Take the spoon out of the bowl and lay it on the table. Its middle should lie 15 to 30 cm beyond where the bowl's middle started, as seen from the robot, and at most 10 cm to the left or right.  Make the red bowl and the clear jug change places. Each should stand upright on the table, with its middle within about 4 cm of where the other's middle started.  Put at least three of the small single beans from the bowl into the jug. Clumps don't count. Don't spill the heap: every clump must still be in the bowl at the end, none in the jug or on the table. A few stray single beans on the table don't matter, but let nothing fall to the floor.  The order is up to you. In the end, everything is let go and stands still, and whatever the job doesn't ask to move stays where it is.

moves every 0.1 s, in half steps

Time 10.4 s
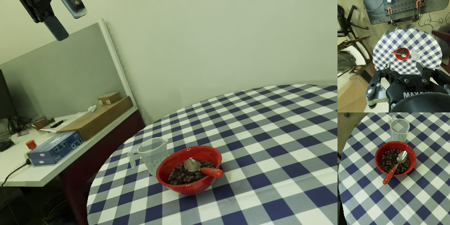C517 R469491345522598504430513570088e378411250

R510520503497490501500
R520540504495478504500
R545582510490456506488
R564618511485438510488
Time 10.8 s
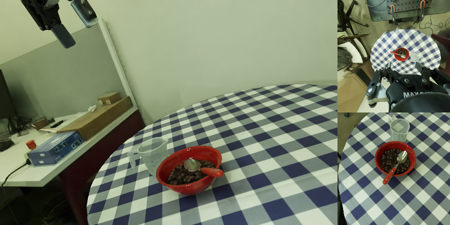C517 R472496346520598504422513561080e383409253

R580650515482424513481
R589668520478416516490
R594676523476410515482
R600676526475408514491
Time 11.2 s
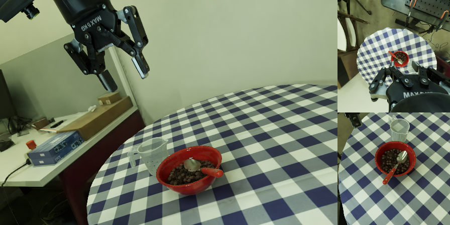C517 R481517347512599503405511529064e398404265

R605672528476408512483
R608670530476408512491
R600660530477416513486
R591652528482426513493
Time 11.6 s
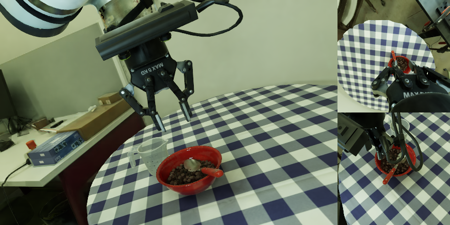C517 R493541349507600495402506483045e419405289

R571630524486446509495
R555612516493464505500
R536582508496480503500
R525558504499490502500
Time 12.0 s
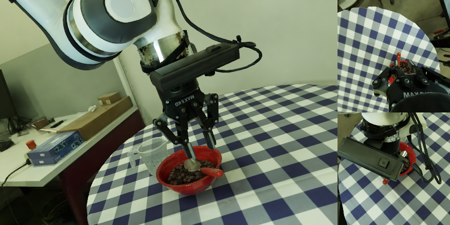C517 R501561351505599489408500461040e432414306

R515530506502494501500
R512510507
R508500506
R506496506
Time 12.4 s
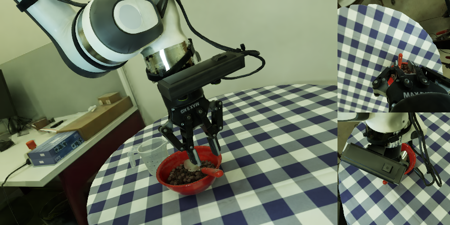C517 R502564351505599489408500460040e435416308

R506496506
R504498505
R505498503
hold
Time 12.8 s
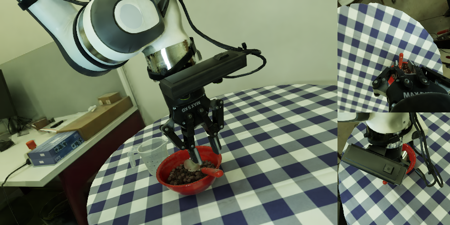C517 R503563352505599490409500459040e435416308

hold
hold
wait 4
R501516498496502500500
R502530496492504498500
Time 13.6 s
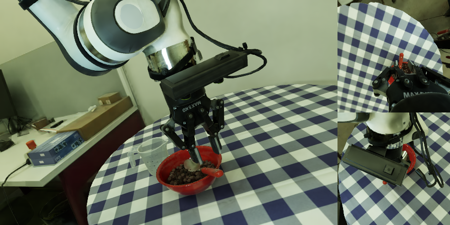C517 R503564352504599490409500459040e435416308

R504546497487506495500
R508558498483508493500
R510554498482508491500
R512548499484508492500
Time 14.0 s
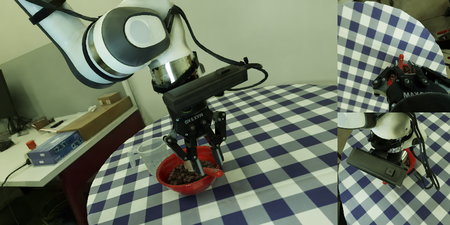C517 R502570351504599486408498461040e437419313

R513530500489506492500
R514516499492504494500
R514504496495504493500
R512500495495502493500
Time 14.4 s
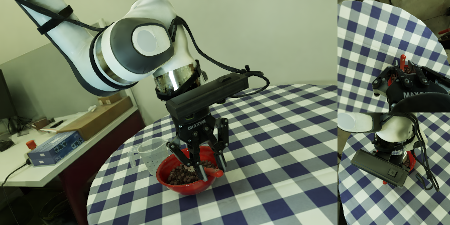C517 R503574352505598483407498462040e439422316

R509498496497502494500
R506498497496502495500
R504500497
hold
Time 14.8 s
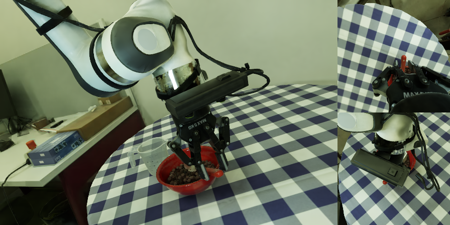C517 R504573351507598481407500463040e438422317

hold
hold
R501500498500500500460
R500500500500500500460
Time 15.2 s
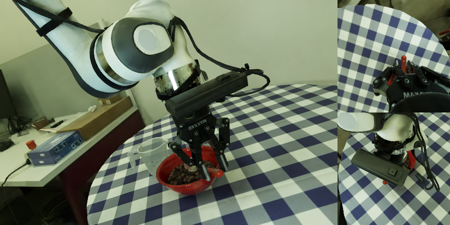C517 R504574351507598481407500463032e438422317

R500500500500500500463
R500500500500500500472
R500500500500500500482
R500500500500500500484
